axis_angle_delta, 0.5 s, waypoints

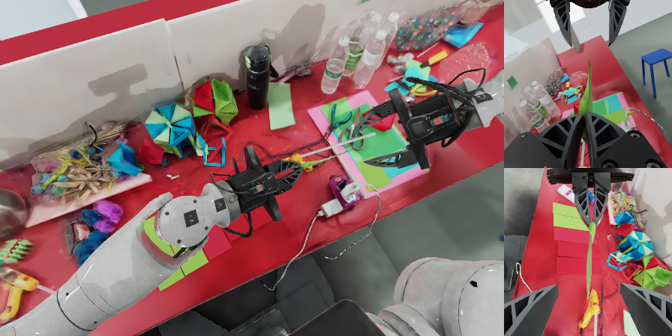R 268 -330 390, 34 64 -69, 92 -6 39, 57. L 303 -204 348, 5 -96 -26, -92 6 -40, 9. Camera 114 7 892, 39 -21 -90, -48 -88 0

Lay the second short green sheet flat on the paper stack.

right position: 0.0 0.0 0.0; rotation: -0.96 -0.02 -0.29 0.2; gripper: 5.8
left position: -1.4 -2.7 3.5; rotation: -0.96 -0.25 -0.11 0.8; gripper: 0.0
